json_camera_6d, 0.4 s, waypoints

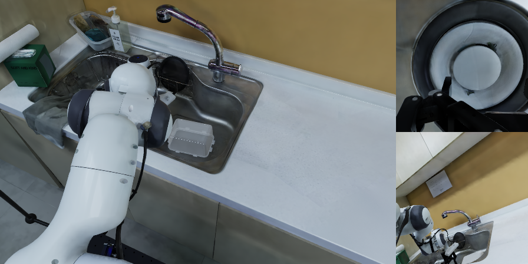R -216 -36 1253, -1 65 76, -58 62 -53, 88. Camera 1068, 0 -63 -78
{"arm": {"position": [-0.216, -0.036, 1.253], "rotation": [0.815, 0.446, -0.370, -0.580, 0.618, -0.531], "gripper": 0.088}}

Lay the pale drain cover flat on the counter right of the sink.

{"arm": {"position": [-0.215, -0.004, 1.303], "rotation": [0.816, 0.447, -0.366, -0.578, 0.630, -0.518], "gripper": 0.088}}
